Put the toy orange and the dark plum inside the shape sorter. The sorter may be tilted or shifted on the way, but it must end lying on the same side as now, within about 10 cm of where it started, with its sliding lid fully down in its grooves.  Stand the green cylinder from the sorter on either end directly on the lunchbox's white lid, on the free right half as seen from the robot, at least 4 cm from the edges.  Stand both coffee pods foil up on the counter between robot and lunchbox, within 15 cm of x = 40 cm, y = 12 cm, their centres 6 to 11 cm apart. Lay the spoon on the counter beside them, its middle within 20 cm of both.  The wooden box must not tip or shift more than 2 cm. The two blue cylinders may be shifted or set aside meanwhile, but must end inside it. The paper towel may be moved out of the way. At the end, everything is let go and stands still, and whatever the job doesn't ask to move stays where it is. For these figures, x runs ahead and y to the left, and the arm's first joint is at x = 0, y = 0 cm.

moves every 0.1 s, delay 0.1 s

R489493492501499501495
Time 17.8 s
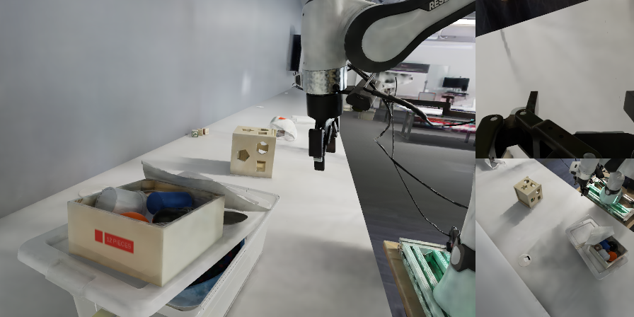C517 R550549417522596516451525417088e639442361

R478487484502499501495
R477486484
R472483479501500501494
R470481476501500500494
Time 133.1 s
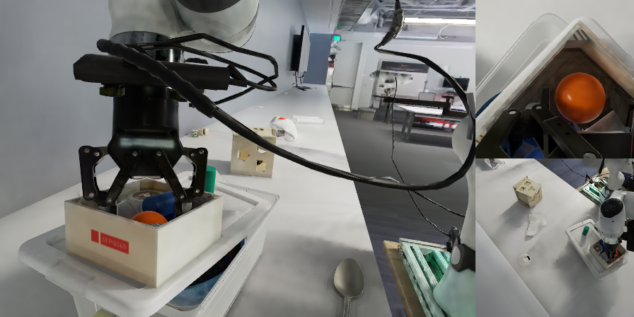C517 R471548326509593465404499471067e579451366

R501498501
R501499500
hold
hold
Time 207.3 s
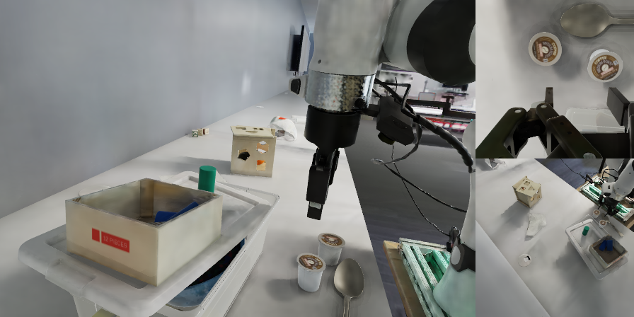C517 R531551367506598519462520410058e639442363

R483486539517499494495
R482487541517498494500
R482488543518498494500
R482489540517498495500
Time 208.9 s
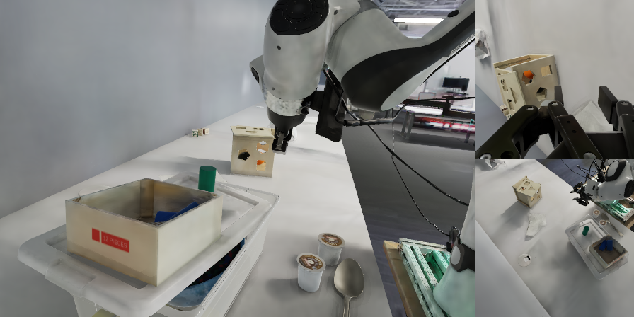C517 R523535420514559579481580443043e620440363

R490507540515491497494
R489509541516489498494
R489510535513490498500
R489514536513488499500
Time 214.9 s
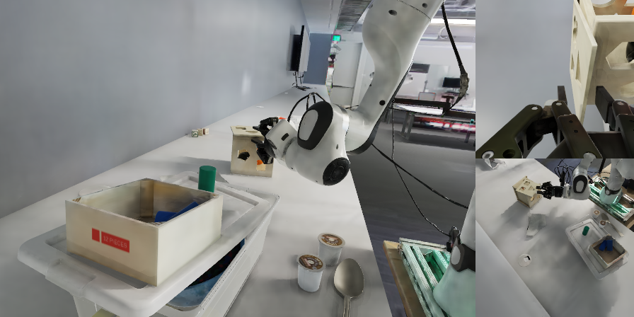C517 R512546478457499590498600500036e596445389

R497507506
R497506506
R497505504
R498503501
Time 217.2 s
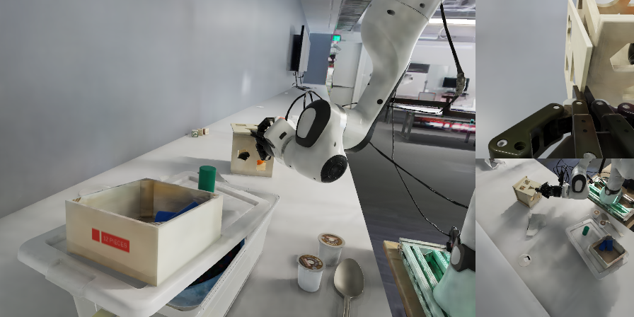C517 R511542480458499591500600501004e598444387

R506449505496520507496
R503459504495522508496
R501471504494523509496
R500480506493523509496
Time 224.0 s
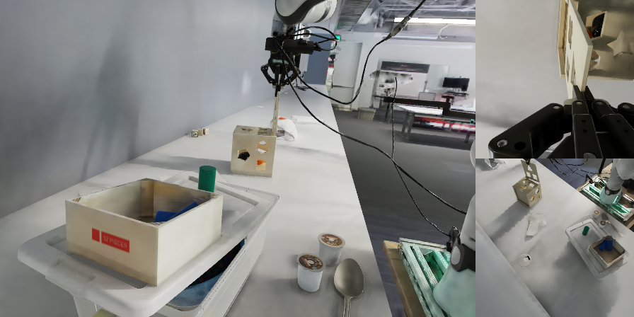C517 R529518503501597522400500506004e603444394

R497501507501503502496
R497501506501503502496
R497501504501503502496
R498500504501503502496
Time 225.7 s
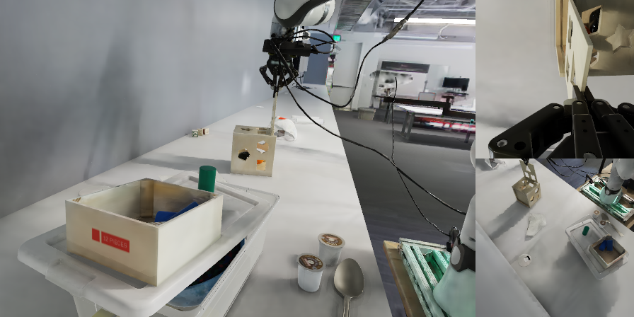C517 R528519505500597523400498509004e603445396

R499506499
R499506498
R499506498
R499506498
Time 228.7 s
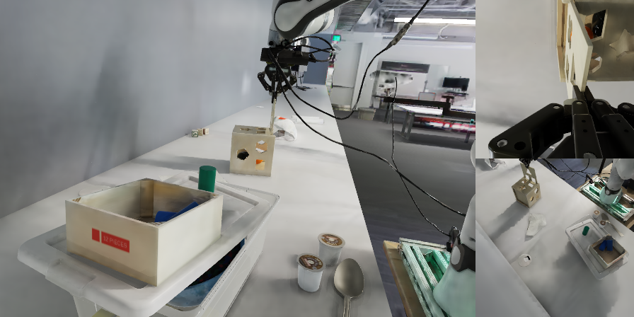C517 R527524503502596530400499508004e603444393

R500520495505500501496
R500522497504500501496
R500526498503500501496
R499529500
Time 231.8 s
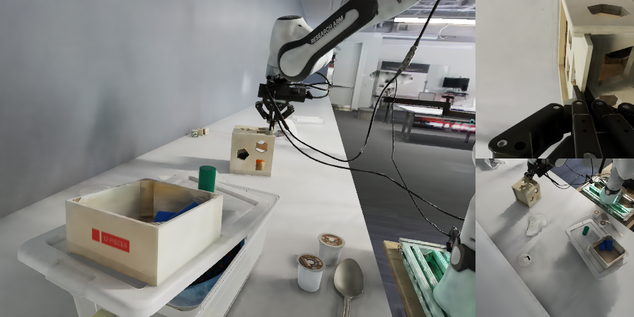C517 R527546502501594534400498508004e602445396

R500499501500500500516
R500499500500500500515
hold
R502502499
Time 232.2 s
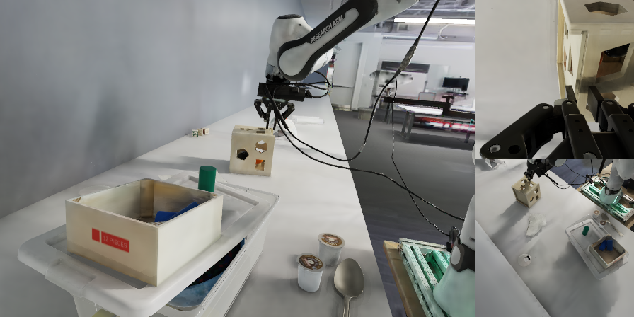C517 R527545502501594535400498508020e602445396

R502502499
R502491497
R502480495
R502465493
R504454489
R505443486
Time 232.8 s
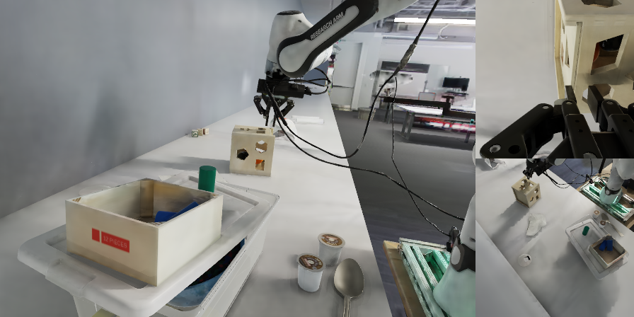C517 R526539503500593536400497509020e603445394

R505438485497499499500
R505454486497498499500
R504473488497498499500
R504491489496498499500
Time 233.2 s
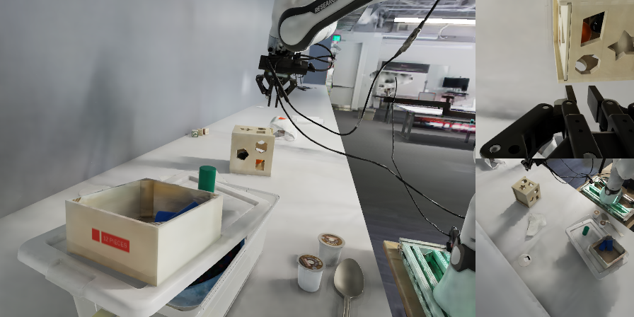C517 R527523502500593538401496510020e605443390

R503500490496498499500
R503502491496498499500
R503501491496497499500
R503500493497498499500
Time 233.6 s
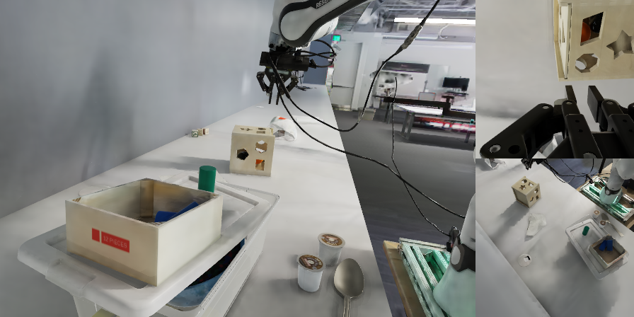C517 R527524501500593536400497509020e606443389

R502499495
R502498497
R501497498
R501498499
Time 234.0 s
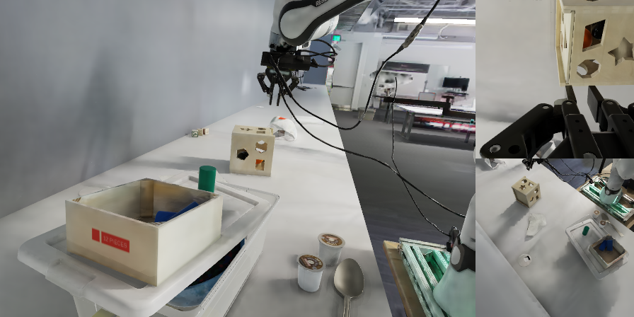C517 R527524500501594534400498508020e606443389

R500499499
hold
hold
hold
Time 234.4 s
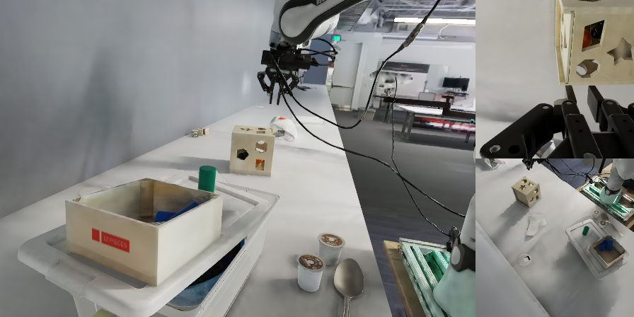C517 R527523499500594534400498508020e606442388

hold
hold
hold
hold
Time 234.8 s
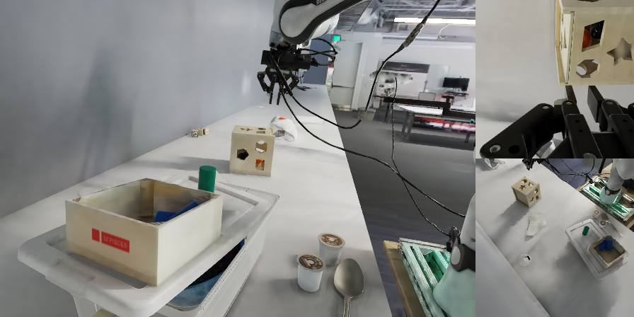C517 R527523499501594534400498508020e606442388

hold
hold
hold
hold
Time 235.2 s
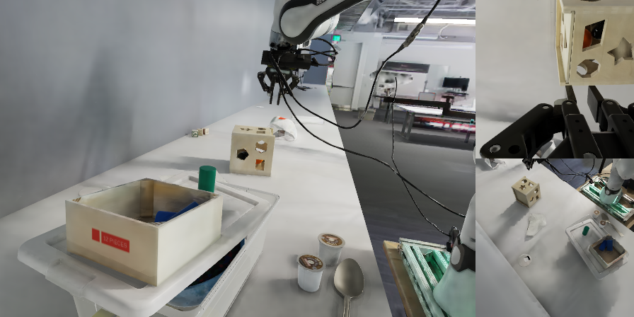C517 R527524499501594534400498508020e606442388

hold
hold
hold
hold
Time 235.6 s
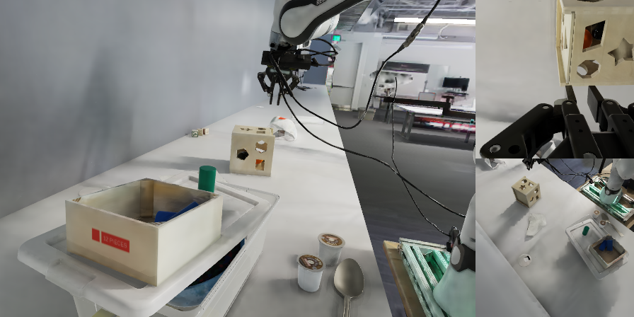C517 R527524499501594534400498508020e606442388

done
